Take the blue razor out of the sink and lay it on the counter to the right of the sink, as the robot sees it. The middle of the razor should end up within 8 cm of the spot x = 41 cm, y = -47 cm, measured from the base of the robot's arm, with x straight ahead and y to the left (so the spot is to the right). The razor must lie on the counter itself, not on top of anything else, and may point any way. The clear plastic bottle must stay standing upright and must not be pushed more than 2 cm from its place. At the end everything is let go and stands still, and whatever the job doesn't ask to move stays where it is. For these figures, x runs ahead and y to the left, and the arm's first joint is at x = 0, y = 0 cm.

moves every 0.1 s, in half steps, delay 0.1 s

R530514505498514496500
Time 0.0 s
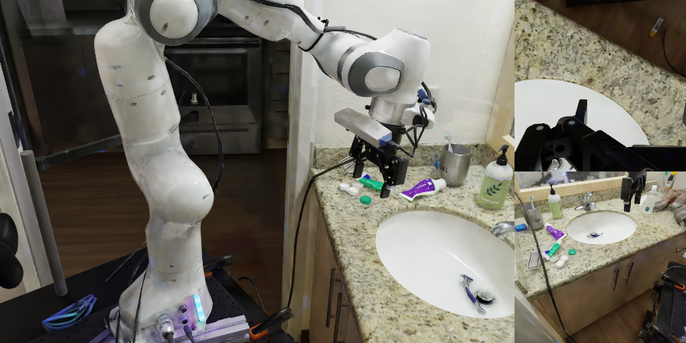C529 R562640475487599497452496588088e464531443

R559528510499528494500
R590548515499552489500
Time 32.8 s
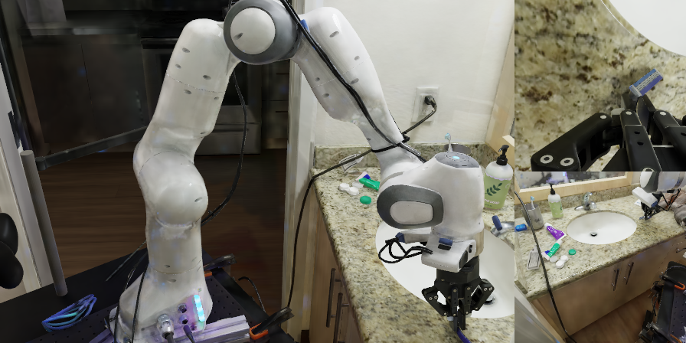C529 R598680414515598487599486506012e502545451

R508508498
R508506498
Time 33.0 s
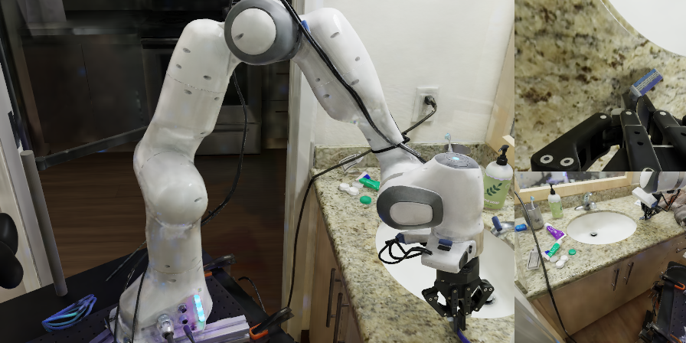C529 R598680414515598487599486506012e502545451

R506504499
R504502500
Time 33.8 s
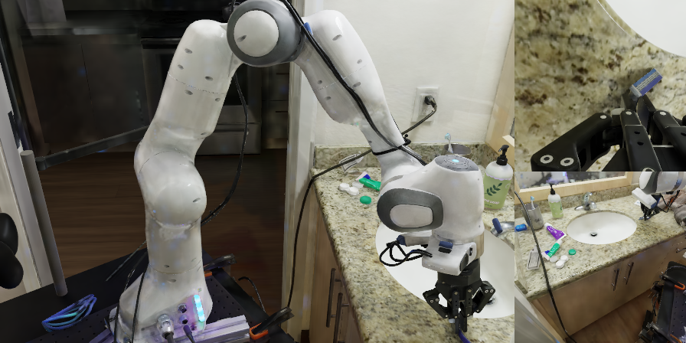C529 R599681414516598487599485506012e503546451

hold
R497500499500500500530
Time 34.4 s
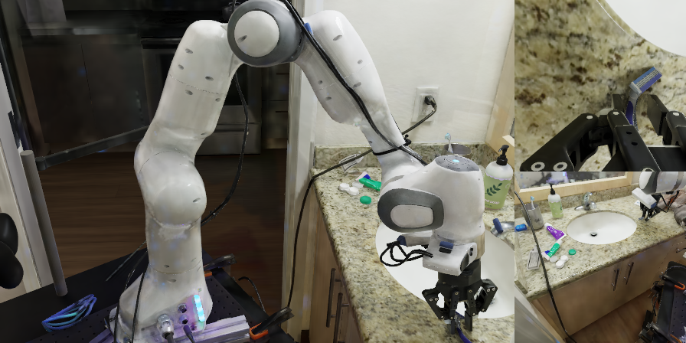C529 R599681414516598487599485506034e503546451

hold
hold
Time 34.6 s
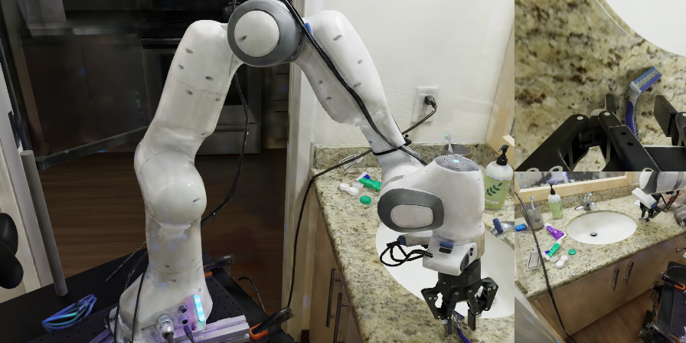C529 R599681414516598487599485506042e503546451

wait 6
R495478503
R492456506
R485426510500500500524
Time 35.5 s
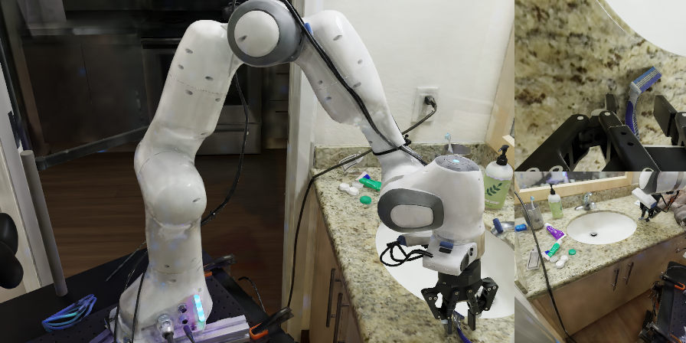C529 R599681413516598487599484506042e503546451

R479400515501500502524
R471394519502502504540
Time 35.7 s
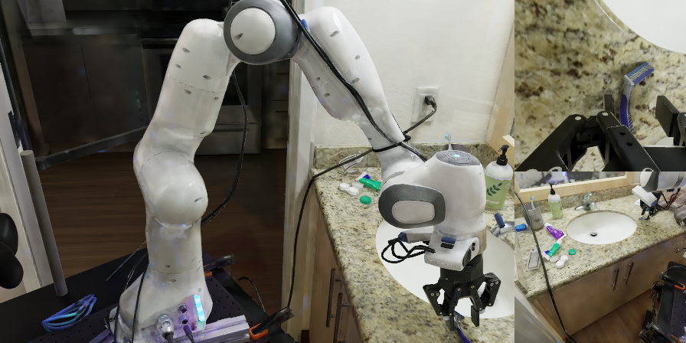C529 R600677413517598486598484507049e501544451

R465396520504502503531
R464414518504504503526
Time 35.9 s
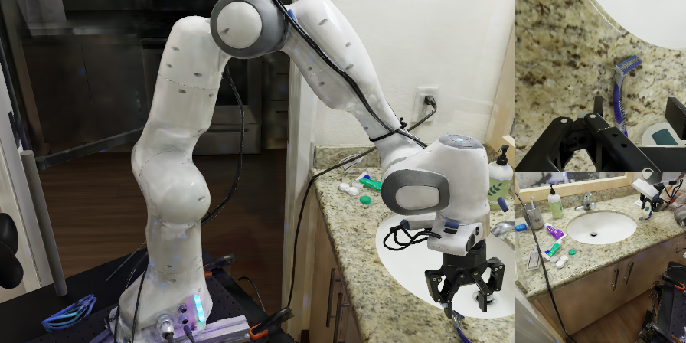C529 R600669414517598487598484508067e496541450

R464432514501504502517
R468458512501504502508
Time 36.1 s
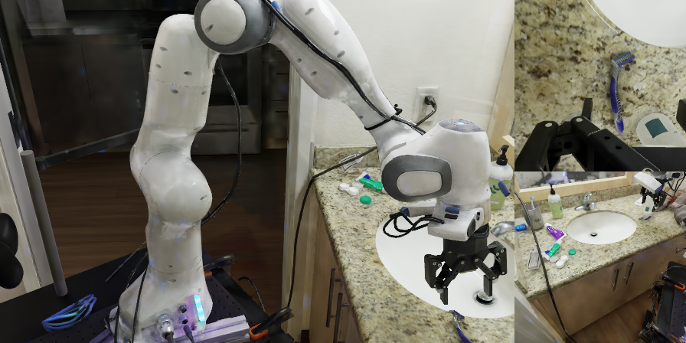C529 R599663415517598487598484508084e491539448

R473476509
R476490506
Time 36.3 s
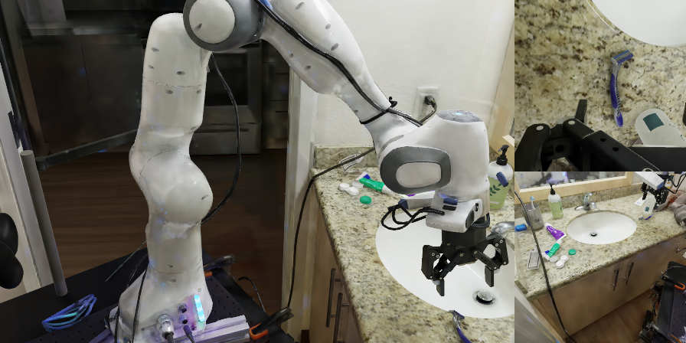C529 R598660416518598488598483508088e488537447

R481494503
R483494502
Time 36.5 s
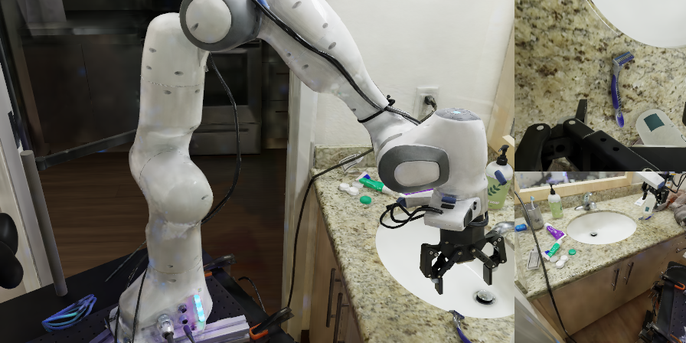C529 R598659416518598488598483508088e487537446

R485494501
R487494502
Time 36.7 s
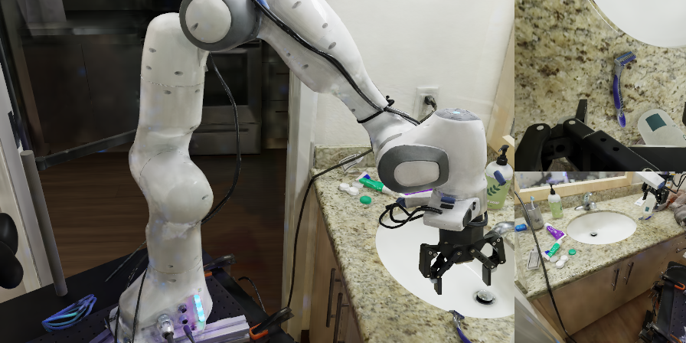C529 R597660416517598488598484507088e487537446

R489494501
R494494501
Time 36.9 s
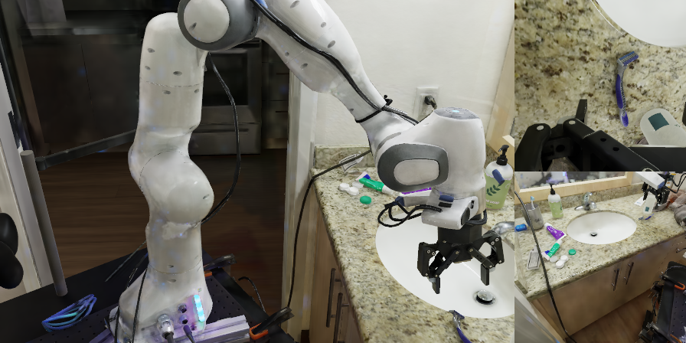C529 R596659416516598487599484507088e486536446

R496496500
hold
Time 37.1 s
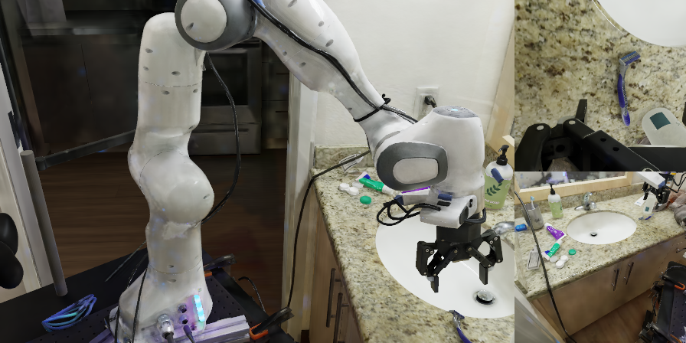C529 R595659416516598487599484506088e485536446

hold
hold
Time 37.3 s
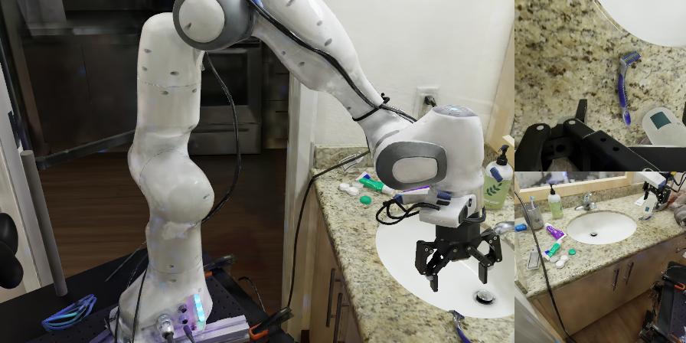C529 R595658416516598488599484506088e485536445

R504502498
R504502498
R504502498
R504502498
R504502498
R504502498
R504502498
R504502498
R504502498
R504502498
R504502498
R504502498
R504500500
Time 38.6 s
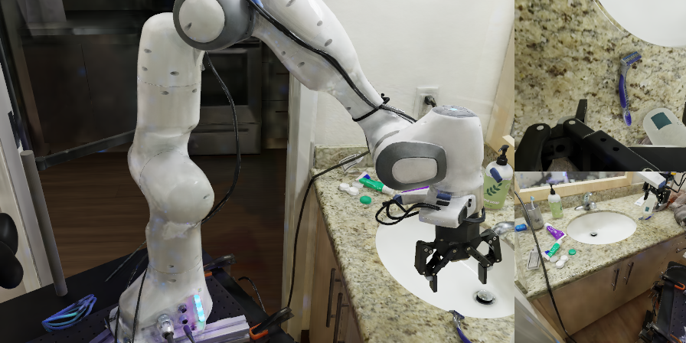C529 R595659416516598487599485506088e485536445

R504500500
R504498500
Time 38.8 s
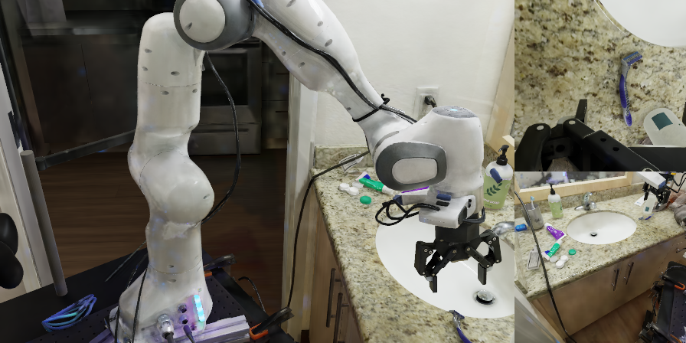C529 R595659416516598487599485506088e485536446

R504498500
hold
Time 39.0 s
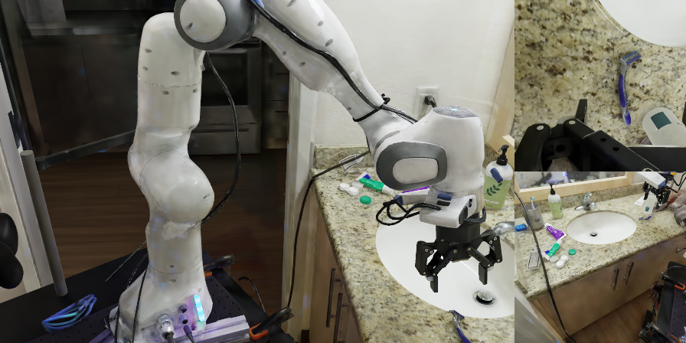C529 R595659416516598487599485506088e485536446

done
